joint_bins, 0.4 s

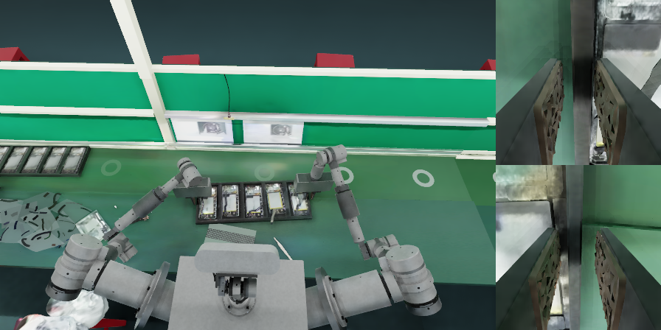R joints 131 -94 -86 -82 20 116 17, 471 -266 33, 0 0 -100, 9 -100 0, 20. L joints 51 98 -65 -93 -31 111 -59, 429 230 33, 0 0 -100, 8 -100 0, 17. Camera -165 -30 1217, 56 3 -83, 4 -100 -1

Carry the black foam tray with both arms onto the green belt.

128 128 128 129 128 127 127 0 128 128 128 129 128 127 129 0
